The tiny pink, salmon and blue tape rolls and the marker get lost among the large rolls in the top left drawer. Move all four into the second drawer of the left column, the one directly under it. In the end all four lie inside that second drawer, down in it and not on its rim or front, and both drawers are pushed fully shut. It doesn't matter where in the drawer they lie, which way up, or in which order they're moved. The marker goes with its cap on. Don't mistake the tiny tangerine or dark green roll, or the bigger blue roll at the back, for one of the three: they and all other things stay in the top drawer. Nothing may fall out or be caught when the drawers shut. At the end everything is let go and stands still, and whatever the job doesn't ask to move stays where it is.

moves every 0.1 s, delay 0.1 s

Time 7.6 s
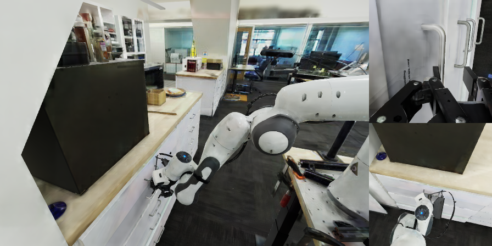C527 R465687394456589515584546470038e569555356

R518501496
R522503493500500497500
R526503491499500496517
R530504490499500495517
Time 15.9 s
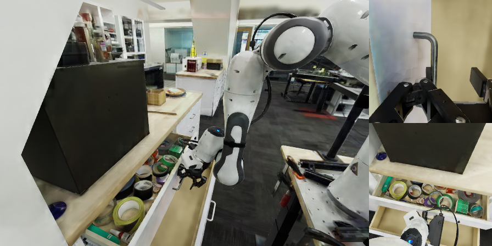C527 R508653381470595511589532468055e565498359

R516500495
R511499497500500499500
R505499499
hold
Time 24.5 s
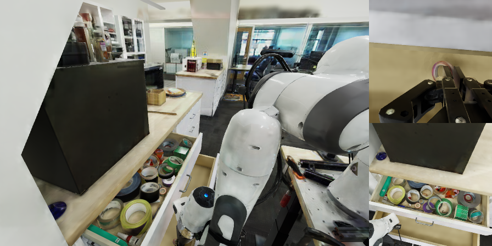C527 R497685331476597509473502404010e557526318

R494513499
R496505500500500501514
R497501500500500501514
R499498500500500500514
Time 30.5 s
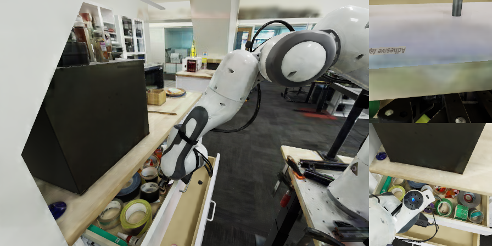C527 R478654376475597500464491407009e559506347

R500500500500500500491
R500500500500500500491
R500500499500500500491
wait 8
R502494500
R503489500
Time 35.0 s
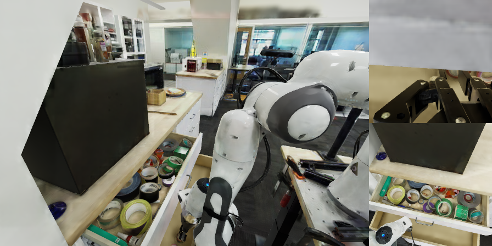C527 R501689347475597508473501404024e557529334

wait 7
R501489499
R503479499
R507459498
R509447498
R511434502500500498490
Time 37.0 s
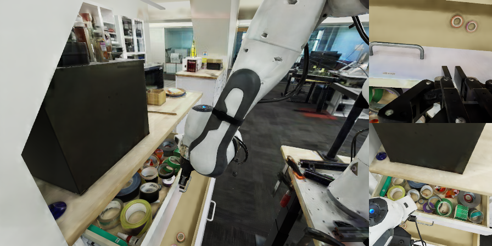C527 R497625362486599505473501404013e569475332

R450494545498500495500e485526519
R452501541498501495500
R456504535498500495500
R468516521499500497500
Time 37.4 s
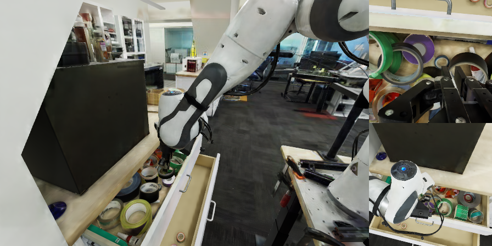C527 R478624379492600502474500403013e565485337

R479527515
R492529506
R493522500
R497507498
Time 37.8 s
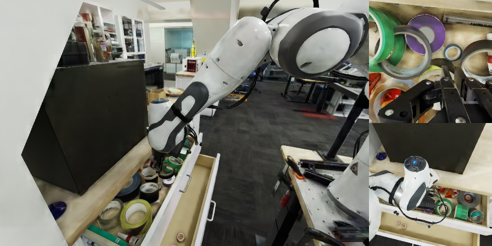C527 R473635383493600502474500404013e560497341

hold
hold
R500498499
R500498499
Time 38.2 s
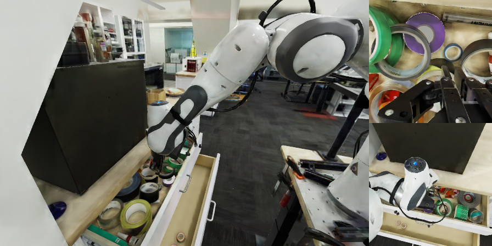C527 R472635383493600502474500404013e560498341

hold
hold
hold
hold
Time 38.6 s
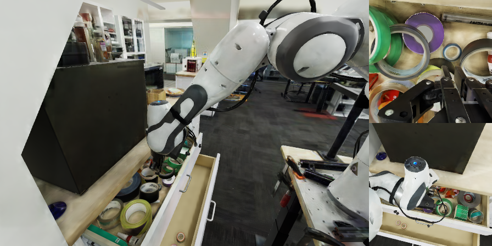C527 R472635383493600502473500404013e560499341

R501509499502500503500
R502518499503500507500
R502529498505500512500
R502534499505500513500
R499528501503500509500
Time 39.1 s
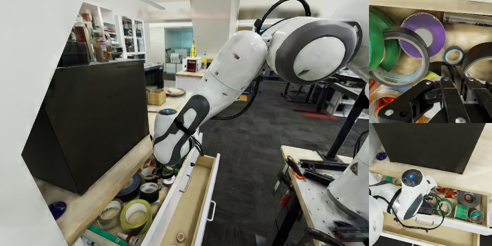C527 R473644382480598508473502404013e559501341

R496521501501500505500
R492514502
R493514501
R496514502
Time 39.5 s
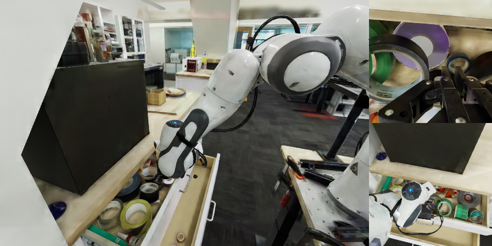C527 R473652383476597509473502404013e558508343

R496510502
R497504501500500501486
R498502500500500500486
R498501500500499500489
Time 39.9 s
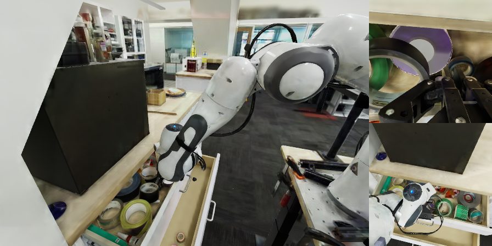C527 R472654383476597509473502404005e558511343

R499501501500499500495
R499501501500500500495
R499501501500500500495
hold
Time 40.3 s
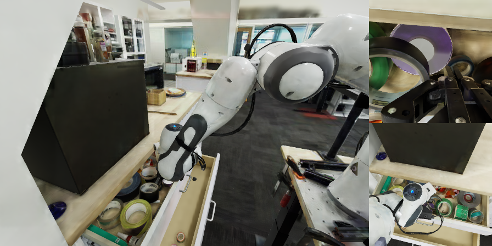C527 R472654383476597509473502404005e558511344

hold
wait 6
R499500502
R497499504
R496498505
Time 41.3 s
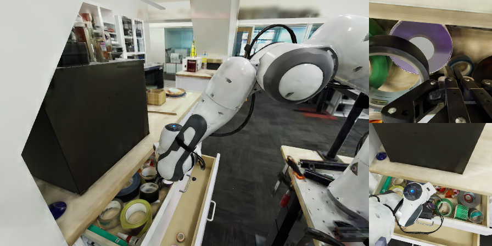C527 R471654384476597509473502404005e558511344

R496498504
R499493501
R501489500
R505481500
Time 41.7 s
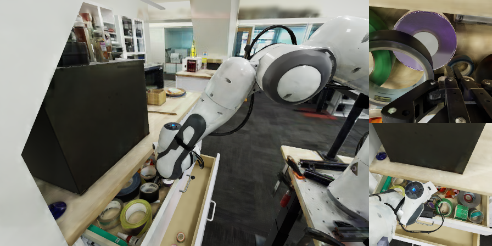C527 R470653385476597508473502404005e558510344

R508477499
R511472498
R511469497
R513458494
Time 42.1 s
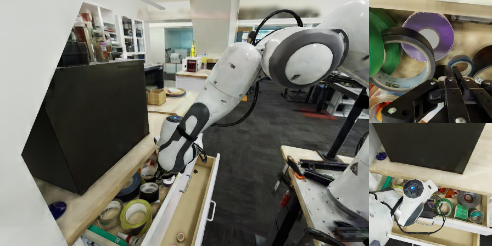C527 R473643385476597509473502404005e560499343

R515450491
R524445485
R532447479
R546465471
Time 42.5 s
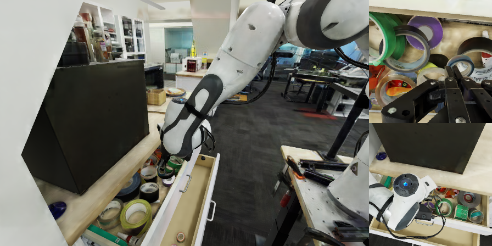C527 R481622379476597508473502404005e567481339

R554481466
R559501462
R557507462
R543523469
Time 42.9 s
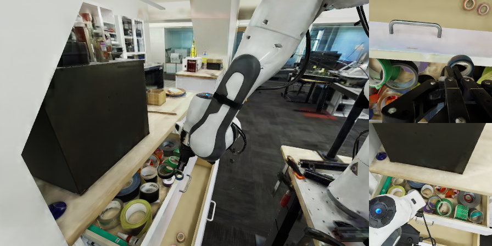C527 R503620364477597508473502404005e573471337

R532536477
R511557489
R500568495
R491571498
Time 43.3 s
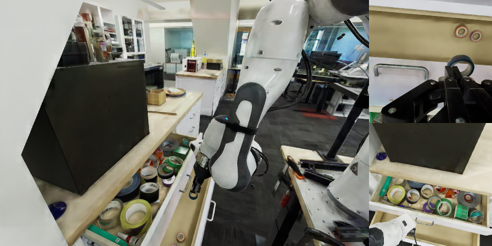C527 R512641357477597508473502404005e567483342

R491569498
R491562499
R489557501
R489550504
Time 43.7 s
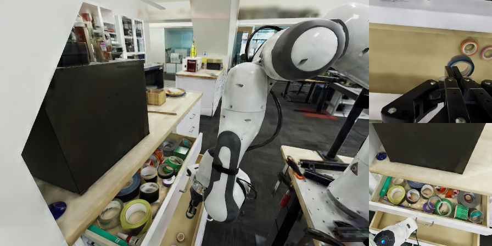C527 R509669356477597508473502404005e559509345

R489547505
R491539503
R491532502
R493520501
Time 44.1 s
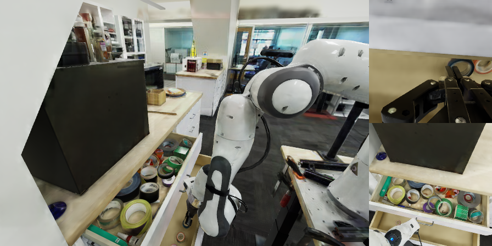C527 R506686358476597508473502404005e558526345

R495514502
R498506502500500500519
R499501501500500500519
R499497500500500500518
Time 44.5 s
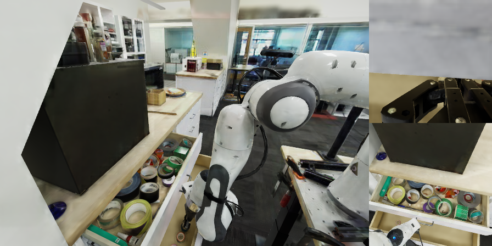C527 R505690358476597508473502404015e558531344

R499497500500500500508
R500498500
hold
hold
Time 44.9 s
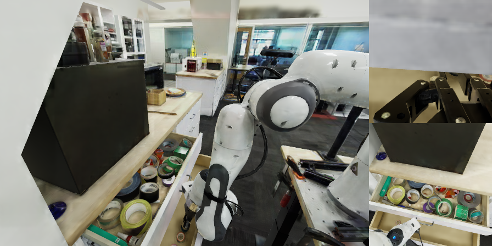C527 R505690358476597508473502404024e558531344

hold
hold
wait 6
R501489499
R502479499
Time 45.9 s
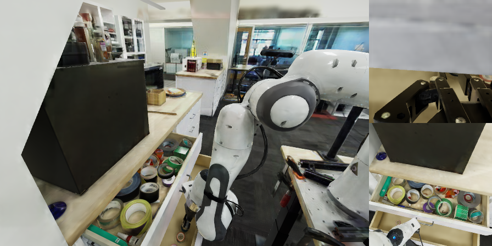C527 R505689358476597509473502404024e558527344

R505458497
R507446497
R509433497499500498476
R508428498497501496476
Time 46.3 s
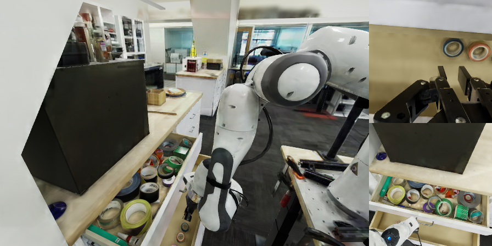C527 R506668358476597509473502404020e559509343

R505426499496501493480
R502426500496501491490
R496431505495501490500
R490436508495502489500
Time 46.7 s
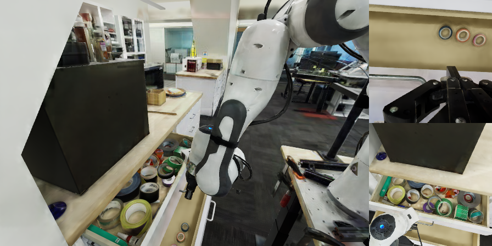C527 R506635358488599502471498404000e567481337

R477455526494502487500
R464470537494502486500e498505509
R456491541494502487500e483530523
R459504540494501489500
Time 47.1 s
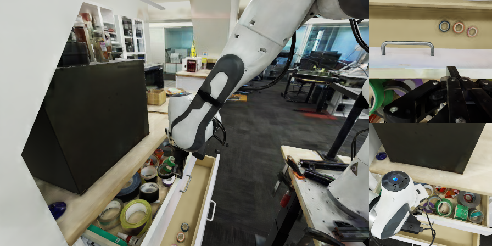C527 R494623371504600495467496406000e569478336

R472521523496500493500
R481530511497500495500
R494531502
R496524500
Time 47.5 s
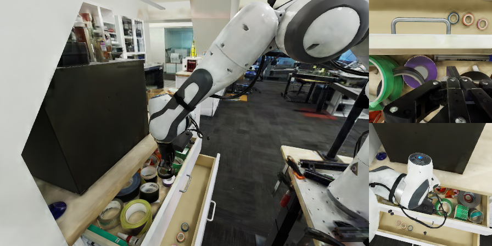C527 R487633378512599491466495406000e562491342

R498509500
R498502499
R498499499
hold
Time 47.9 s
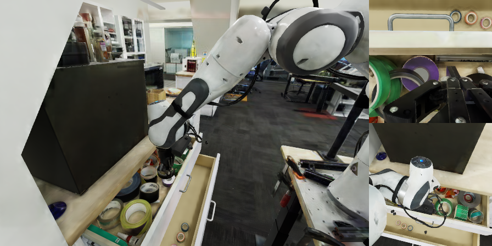C527 R486636378512599490466495406000e561496343

hold
R503508497499500499500
R506517496498500498500
R506527497497500497500
R503531499496500496500
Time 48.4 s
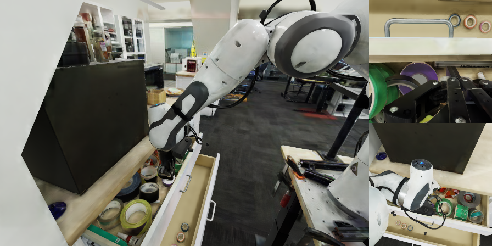C527 R489641376514598488466493406000e560499344

R500527500497500497500
R499522500498500498500
R499515499
R499511499
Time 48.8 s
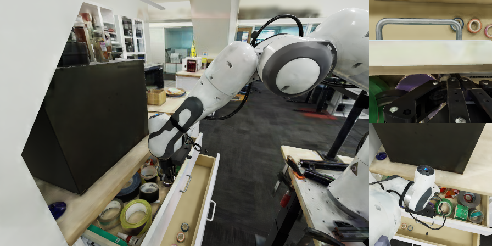C527 R489651376518597485466492406000e559508346

R499509500
R500508500
R499505500
R500505499
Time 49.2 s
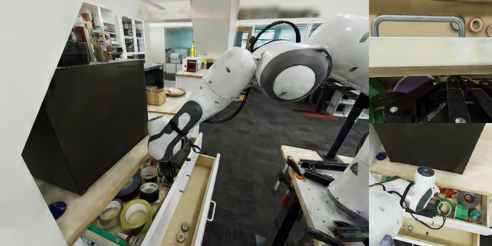C527 R489653376518597485466491406000e558511347

R500504499
R500504499
R501504499
R501504499
R501504499
R501504499
R499502499
R498501500
R494501500500500502500
R492502500500500504500
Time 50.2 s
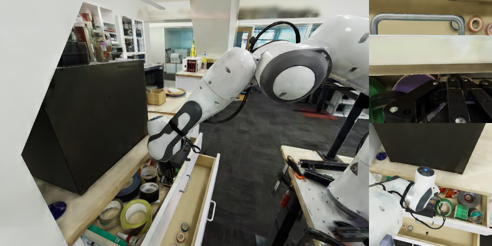C527 R488653376517597485466491406000e558511347

R490502500501500505500
R492502500501500504500
R493501499501500504500
R494501500501500503500
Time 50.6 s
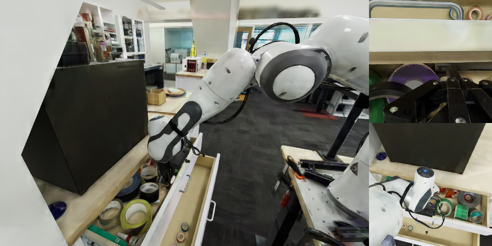C527 R484653376511598485466490406000e558511347

R497496500
R499490499
R506489498499500497500
R513493497499500493500
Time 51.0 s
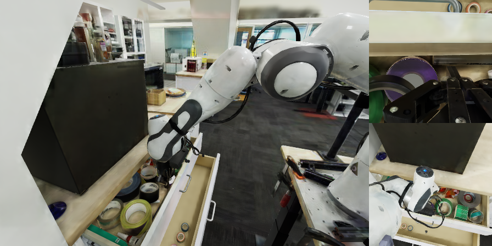C527 R484650376511598485466489407000e559510347

R513500499499500493500
R508504499500499495500
R504508500
R501509501
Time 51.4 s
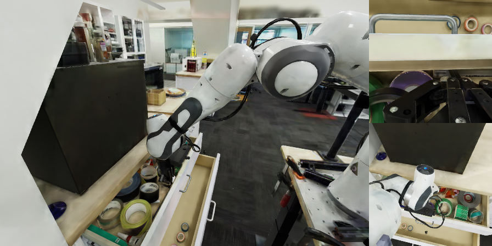C527 R488651375518597484466491406000e558510347

R497506501
R496503501501501501500
R494501502501501503500
R493501503500500504500
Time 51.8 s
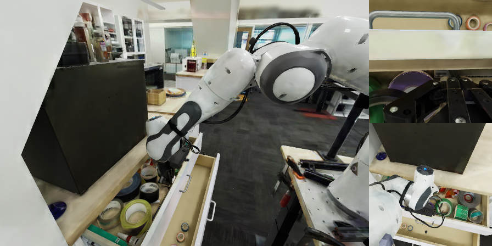C527 R487652376517597485465491407000e558511347

R491501502500500505500
R490501503500500506500
R490501502501500506500
R492501501500501506500
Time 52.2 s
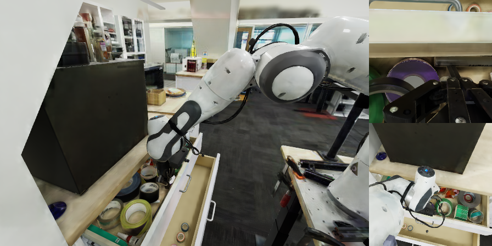C527 R483653377509598485466489407000e559511348

R493500501500501505500
R494500502500500504500
R497495501
R499490499
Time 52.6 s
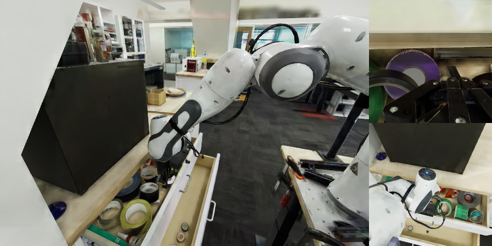C527 R480653378504599485466487407000e559510348

R501492499
R502497500
R501502500
hold
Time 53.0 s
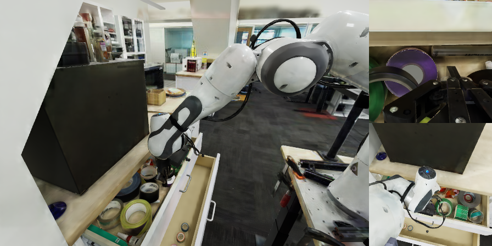C527 R481650377504599485466487407000e559508348

hold
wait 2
R511500498500500494500
R521498495499499489500
R521499494499499488500
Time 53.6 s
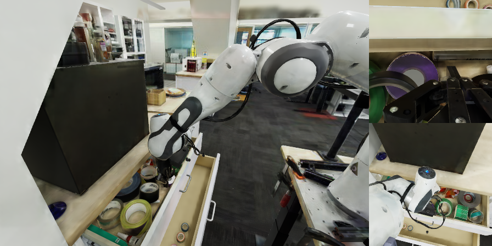C527 R485650376511598484466489407000e559509347

R514501496500500492500
R508507499500500496500
R503509500
R498505501
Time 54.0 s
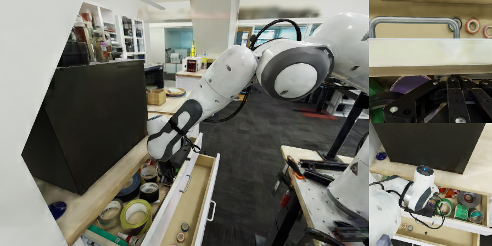C527 R489652375518597484466491406000e558510346

R497502501500500501500
R494501501501500503500
R492502501501500504500
R492502501500501505500
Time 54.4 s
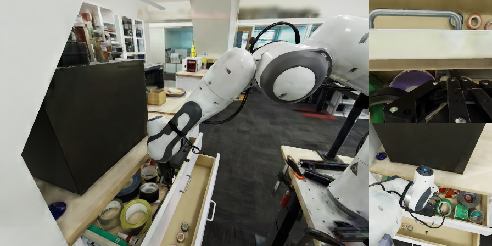C527 R486653376515598486466491406000e558511347

R492501501500501505500
R493501501500500504500
R495500500500500503500
R497495499
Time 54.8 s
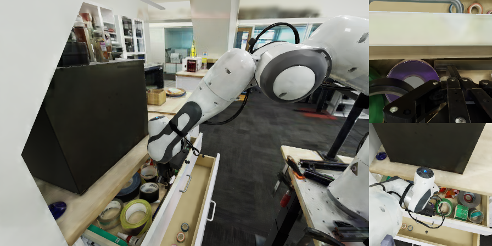C527 R483653376509599486466490406000e558510347

R499490500
R507489498499500497500
R513492496499500494500
R513499497500500494500
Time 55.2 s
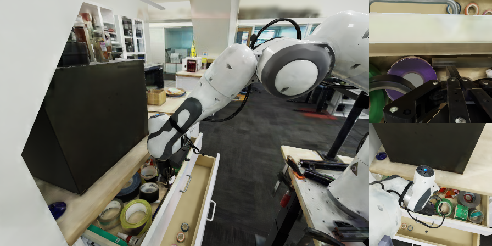C527 R485650376512598485466490407000e559509347

R509502497500499496500
R505506499
R502508501
R498506501
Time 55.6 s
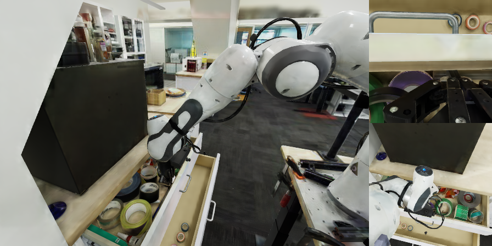C527 R487652375516598485466491406000e558509346

R497502501500501501500
R495500501500501502500
R493501502500501504500
R491501502499500505500
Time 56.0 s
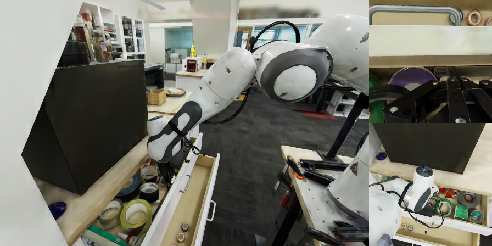C527 R485652376513598486466491407000e558511347

R491502502499500505500
R491501502499501505500
R490501502500501505500
R492500501500500504500
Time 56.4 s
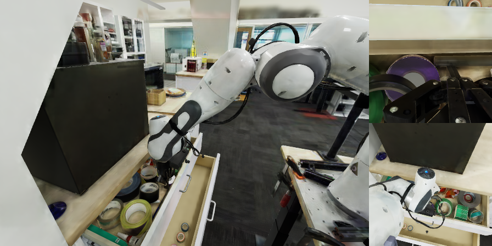C527 R481653377506599485466488407000e559511348

R495500501500500503500
R498495500
R500490500
R501491499
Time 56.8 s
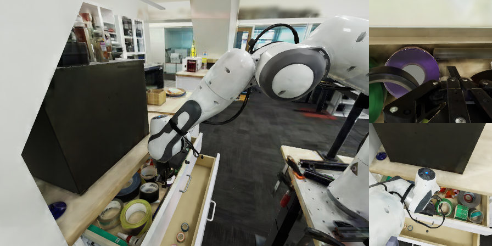C527 R480652378503599486466488407000e559510348

R501495498
R502501498
hold
hold
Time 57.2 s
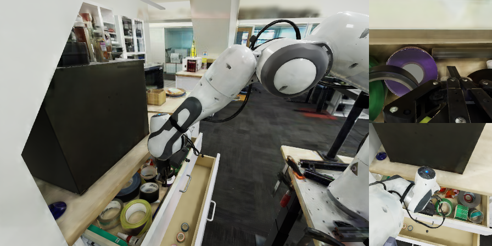C527 R480650377503599485466487407000e559509348

hold
R511498497499500495500
R522497494499499489500
R523498495499499488500
R516500496500499491500
